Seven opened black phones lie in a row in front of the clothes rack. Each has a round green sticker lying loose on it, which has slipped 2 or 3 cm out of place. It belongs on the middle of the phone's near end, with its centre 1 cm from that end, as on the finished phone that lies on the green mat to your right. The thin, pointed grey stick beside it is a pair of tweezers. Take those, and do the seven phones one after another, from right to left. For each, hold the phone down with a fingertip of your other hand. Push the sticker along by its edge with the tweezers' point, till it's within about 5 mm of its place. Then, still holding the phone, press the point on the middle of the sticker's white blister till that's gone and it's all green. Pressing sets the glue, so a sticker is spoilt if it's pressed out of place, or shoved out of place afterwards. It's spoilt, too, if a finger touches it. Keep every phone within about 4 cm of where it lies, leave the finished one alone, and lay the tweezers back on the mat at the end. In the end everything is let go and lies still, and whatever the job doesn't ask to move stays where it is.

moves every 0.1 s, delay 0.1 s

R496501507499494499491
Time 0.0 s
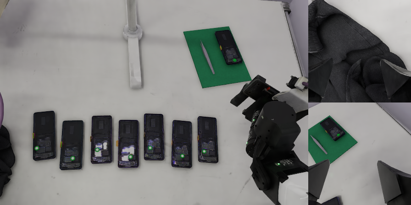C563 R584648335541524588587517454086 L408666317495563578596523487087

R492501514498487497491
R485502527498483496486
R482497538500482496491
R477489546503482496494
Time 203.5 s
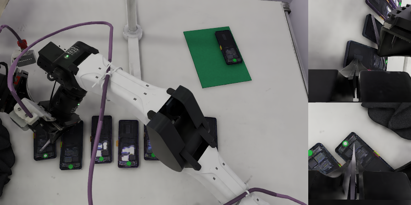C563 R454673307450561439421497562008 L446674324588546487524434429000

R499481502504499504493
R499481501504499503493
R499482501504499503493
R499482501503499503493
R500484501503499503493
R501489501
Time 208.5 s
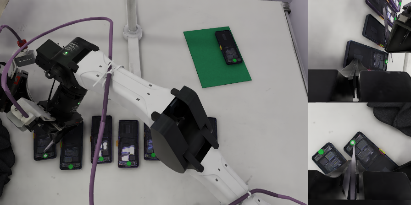C563 R457669306453565440422503563008 L446674324588546487524434429000

R502504498
R501504499
R501504499
R501503499
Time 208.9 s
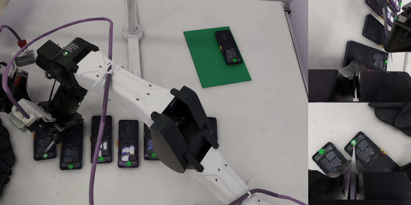C563 R458670305454565439422503562008 L446674324588546487524434429000

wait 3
R500502499
R501505499499500499493
R501508499
R501510499
R501509499
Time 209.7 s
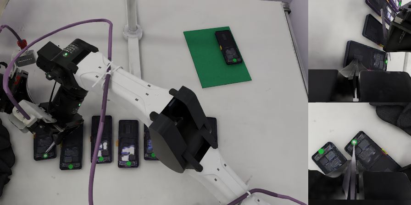C563 R458671305455565439422503562008 L446674324588546487524434429000

R501508499
R501507499
R501507499
R501507499
R501507499
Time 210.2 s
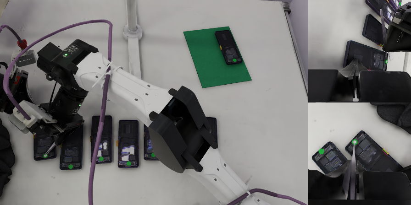C563 R458671305455565439422504562008 L446674324588546487524434429000

R501506499
R500504500
R501504500
R501504501
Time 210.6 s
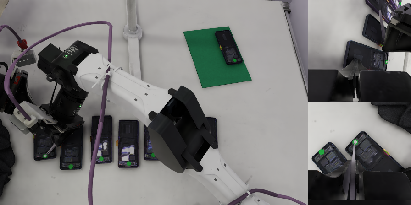C563 R458672305455564438422505562008 L446674324588546487524434429000

R501504501
R502504501
R502504501
R502503501
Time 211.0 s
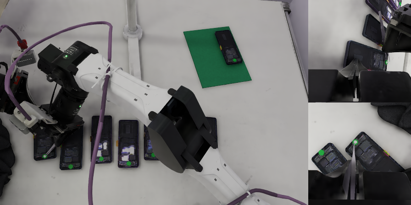C563 R458672304454563437422505562008 L446674324588546487524434429000

R502503502
R502503502
R502503502
R498492498499500502493
R494481494496500506493
R494482495496500506493
R494483495497500505493
R495483496498500505493
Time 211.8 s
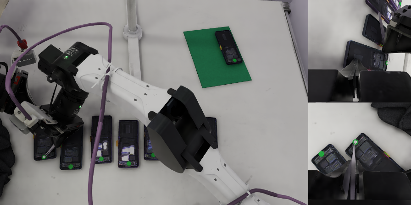C563 R458672304454562437422505562008 L446674324588546487524434429000

R495483496498500505493
R495483496498500505493
R496483497498500504493
R496483498499500504493
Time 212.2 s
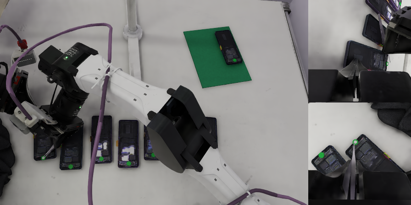C563 R457672304453561436421505562008 L446674324588546487524434429000

R496483498499500504493
R495484499499500504493
R495484499499500504493
R496484499499500504493
R496485499500500504493
R496487500500500503493
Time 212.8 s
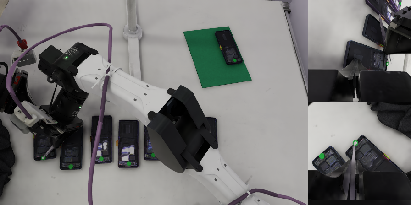C563 R457671303453560436421504562008 L446674324588546487524434429000

R497491500
R499498500
R501504499
R502507499
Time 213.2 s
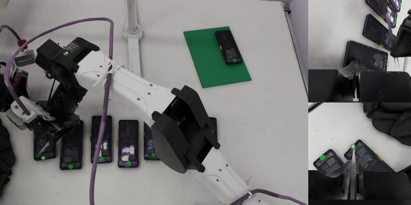C563 R456666304450559436421501562008 L446674324588546487524434429000

R502507499
R502506499
R502506500
R502506500
R501506500
R501506500
R501506500
R499483501503500503493
R497462503506500507493
R497453502507504509493
R497446501507507510493
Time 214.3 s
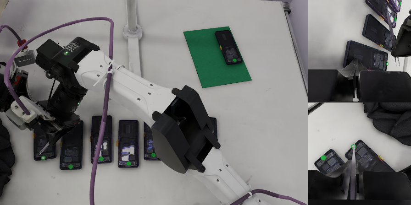C563 R456665303450559436421501562008 L446674324588546487524434429000

R498455500505514508493
R493468503504519508493
R492485503502523505493
R489493506501525504493
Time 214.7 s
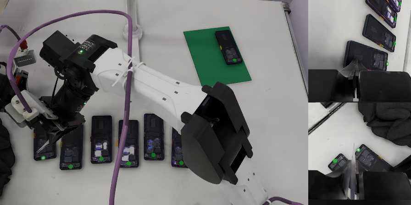C563 R459654300442557442429498570008 L446674324588546487524434429000

R486492509502527505493
R485488511502528506493
R485484511503529506493
R484480512503529507493
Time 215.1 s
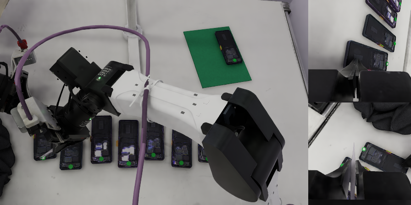C563 R460657297433558454446503584008 L446674324588546487524434429000

R484481511502529506493
R485482511502530506493
R486483511501530506493
R487483510501531506493
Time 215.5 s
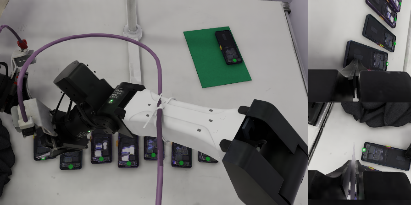C563 R459657295425558470467506594008 L446674324588546487524434429000

R487481511501531506493
R487480511501532507493
R487480511501532507493
R488480511501532507493
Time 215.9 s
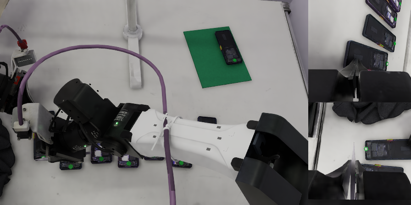C563 R459658293421560486490509599008 L446674324588546487524434429000

R488480512501532507493
R488479512500532507493
R489479512500533507493
R490479512500533507493
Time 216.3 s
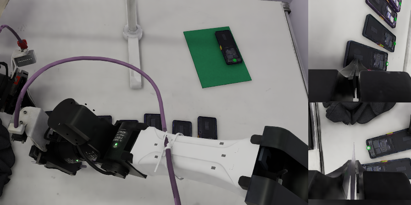C563 R457658291421562503513512598008 L446674324588546487524434429000

R491484513501530506493
R493488514501526505493
R495500517502520503493
R496508517502515501493
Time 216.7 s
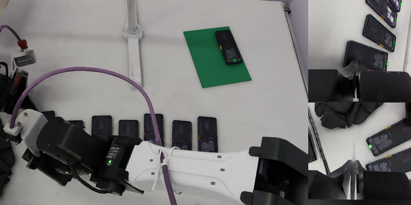C563 R456658289425563517533514593008 L446674324588546487524434429000

R496510516502511501493
R497516514502508499493
R496517513502507499493
R496515512503506500493
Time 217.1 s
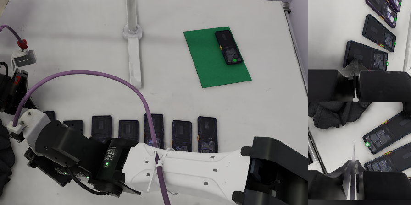C563 R457661290428566521539514591008 L446674324588546487524434429000

R496512512503506500493
R495506512504506502493
R495504513504506502493
R495505512504506502493
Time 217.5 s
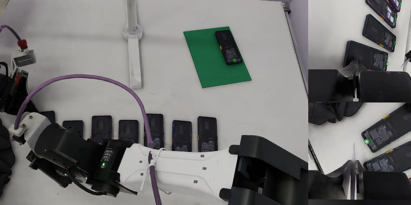C563 R457666290430568520540514591008 L446674324588546487524434429000

R496507512504506501493
R496509512504505501493
R496508512504505501493
R495505512504505502493
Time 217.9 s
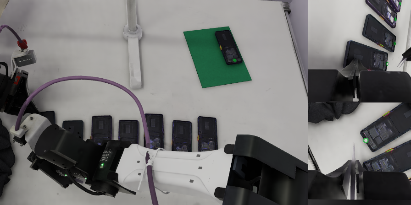C563 R457668290431570520541514590008 L446674324588546487524434429000

R495502512504505503493
R494500512504505503493
R494499512504505503493
R494499512504505503493
R494499512504505503493
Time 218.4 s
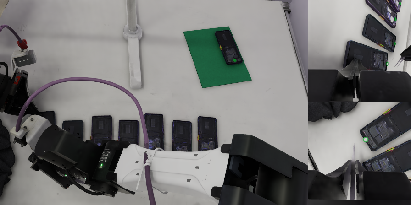C563 R458669290432570520541514590008 L446674324588546487524434429000

R494498511504505503493
R494496509504504504493
R495495506503502503493
R497496503502501502493
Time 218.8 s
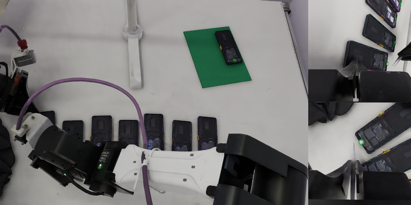C563 R457669293432569525544511589008 L446674324588546487524434429000

hold
hold
hold
R501501498
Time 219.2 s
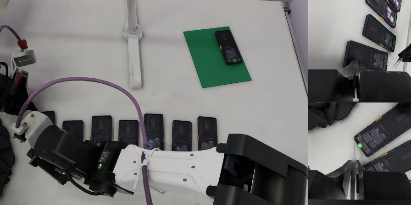C563 R456669294431567527545511589008 L446674324588546487524434429000

R501501498
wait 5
R501504499
R501507500
R502509500499500498493
R502511500
R502511500
R502509500
R501506500
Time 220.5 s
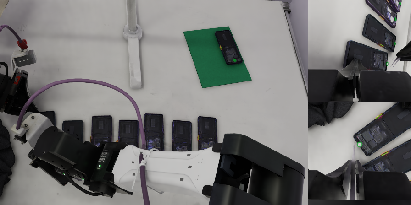C563 R456671293432569526545511589008 L446674324588546487524434429000

R500504500
R499503501
R499503501
R499503501
R500503500
hold
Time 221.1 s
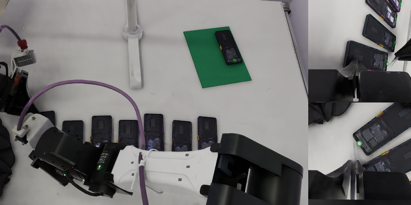C563 R457672293432569526545510589008 L446674324588546487524434429000

hold
hold
hold
hold
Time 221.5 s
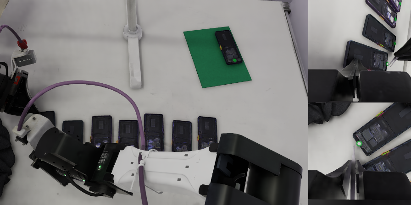C563 R457672293432569526545510589008 L446674324588546487524434429000

hold
R500500501501499498493
R500500501502497498493
R500500502504496498493
R500499503505495498493
R500499502504496498493
R500498501503497498493
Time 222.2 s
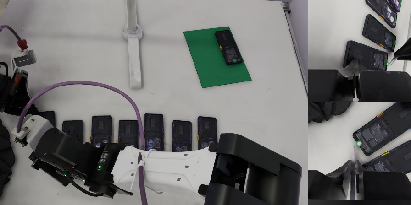C563 R457672293432569526543508590008 L446674324588546487524434429000

R499498501502498499493
R499498501
R500498501
R499498501
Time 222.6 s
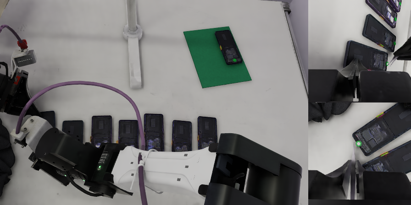C563 R457672293432569526542507591008 L446674324588546487524434429000

hold
hold
R498498501
R498497500
